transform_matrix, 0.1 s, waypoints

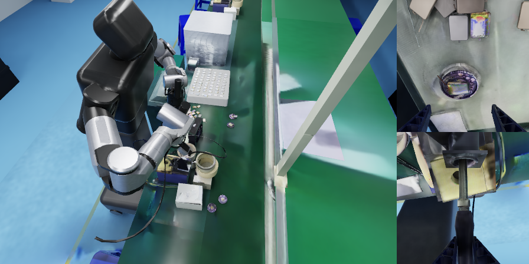R 165 -172 207, -28 4 -96, -15 -99 0, 16. L 143 121 49, -3 -21 -98, 98 -18 1, 62. Camera 429 -646 1048, -11 59 -80, 98 19 0
right matrix: 0.947 -0.147 -0.284 0.165 -0.142 -0.989 0.041 -0.172 -0.287 0.001 -0.958 0.207; gripper: 0.016
left matrix: 0.180 0.983 -0.025 0.143 0.961 -0.181 -0.208 0.121 -0.209 0.013 -0.978 0.049; gripper: 0.062

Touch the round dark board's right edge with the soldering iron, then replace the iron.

right matrix: 0.949 -0.141 -0.281 0.192 -0.137 -0.990 0.036 -0.177 -0.283 0.004 -0.959 0.177; gripper: 0.001
left matrix: 0.175 0.984 -0.032 0.141 0.962 -0.178 -0.207 0.121 -0.210 0.005 -0.978 0.027; gripper: 0.054
